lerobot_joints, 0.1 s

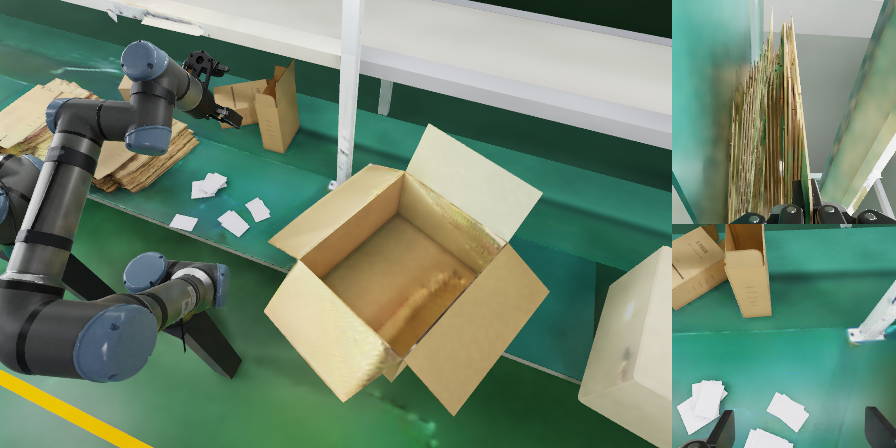R joints -73 -53 -111 -77 81 16, 375 -348 438, 51 0 -86, -2 -100 -1, 88. L joints 10 -147 -71 -147 45 90, 239 794 77, 82 -57 7, -3 9 100, 7. Camera -237 -911 1115, 52 22 -83, 38 -92 0
{"right_j1.pos": -73.0, "right_j2.pos": -52.9, "right_j3.pos": -111.0, "right_j4.pos": -76.5, "right_j5.pos": 81.1, "right_j6.pos": 15.7, "right_grip.pos": 100, "left_j1.pos": 10.0, "left_j2.pos": -147.3, "left_j3.pos": -71.2, "left_j4.pos": -147.5, "left_j5.pos": 45.0, "left_j6.pos": 90.4, "left_grip.pos": 8}

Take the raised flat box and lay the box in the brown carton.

{"right_j1.pos": -73.0, "right_j2.pos": -52.9, "right_j3.pos": -111.0, "right_j4.pos": -76.5, "right_j5.pos": 81.1, "right_j6.pos": 15.7, "right_grip.pos": 100, "left_j1.pos": 9.9, "left_j2.pos": -146.8, "left_j3.pos": -71.3, "left_j4.pos": -147.9, "left_j5.pos": 45.1, "left_j6.pos": 90.5, "left_grip.pos": 0}
